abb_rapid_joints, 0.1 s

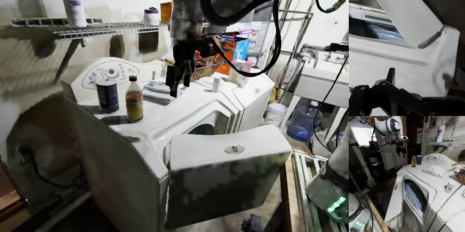R joints -3 1 14 -110 -4 113 17, 560 101 185, 2 -6 -100, 7 100 -6, 83. Camera 355 615 427, 34 -78 -52, -90 -43 7
MoveAbsJ [-2.6,0.7,14.2,-110.5,-3.7,112.9,17.4], vmax, fine, tool0;
g_MoveTo 83.0;

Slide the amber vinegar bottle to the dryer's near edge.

MoveAbsJ [-2.9,6.8,13.8,-101.5,-5.2,111.8,14.6], vmax, fine, tool0;
